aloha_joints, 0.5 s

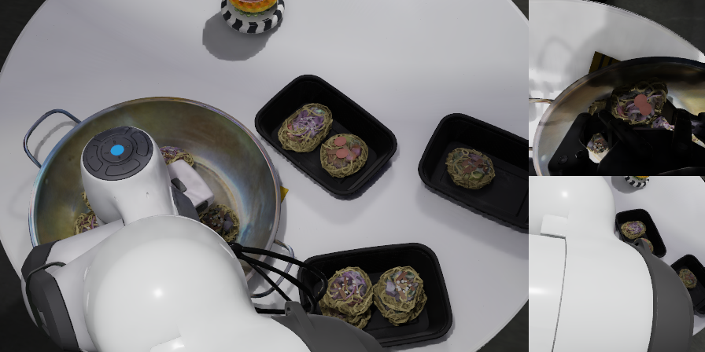R joints -9 27 -1 -124 2 150 27, 552 -103 59, -1 0 -100, 61 79 -1, 74. Camera 141 -13 1105, 40 -25 -88, -53 -85 0
[-0.155, 0.474, -0.026, -2.162, 0.027, 2.626, 0.477, 0.84]

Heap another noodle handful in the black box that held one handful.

[-0.187, 0.286, -0.046, -2.215, 0.020, 2.490, 0.430, 0.38]
